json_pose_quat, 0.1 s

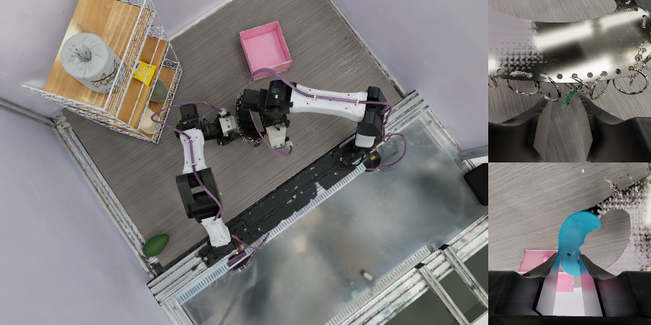R 286 -83 142, -1 -1 -100, 35 94 -2, 28. L 306 29 68, -34 -87 -35, -94 35 4, 34. Camera 90 154 1181, 9 -6 -99, -58 -81 0
{"right": {"position": [0.286, -0.083, 0.142], "rotation": [0.002, -0.180, -0.984, 0.008], "gripper": 0.028}, "left": {"position": [0.306, 0.029, 0.068], "rotation": [0.476, 0.478, -0.669, 0.311], "gripper": 0.034}}

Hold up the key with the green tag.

{"right": {"gripper": 0.000}, "left": {"position": [0.305, 0.029, 0.075], "rotation": [0.471, 0.476, -0.671, 0.319]}}
